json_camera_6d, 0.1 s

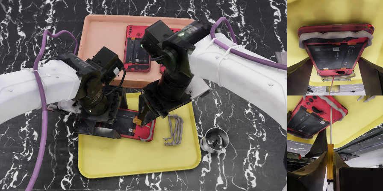R 4 55 652, -24 56 79, 55 75 -37, 10. L -66 67 739, 12 44 89, 17 -89 42, 81. Camera 710, 0 -44 -90
{"right": {"position": [0.004, 0.055, 0.652], "rotation": [0.802, -0.343, 0.489, 0.547, 0.751, -0.371], "gripper": 0.010}, "left": {"position": [-0.066, 0.067, 0.739], "rotation": [-0.978, -0.103, 0.181, 0.171, -0.893, 0.416], "gripper": 0.081}}

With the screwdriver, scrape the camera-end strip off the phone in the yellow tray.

{"right": {"position": [0.013, 0.056, 0.652], "rotation": [0.805, -0.357, 0.473, 0.551, 0.744, -0.377], "gripper": 0.000}, "left": {"position": [-0.066, 0.067, 0.739], "rotation": [-0.978, -0.102, 0.181, 0.170, -0.893, 0.416], "gripper": 0.062}}
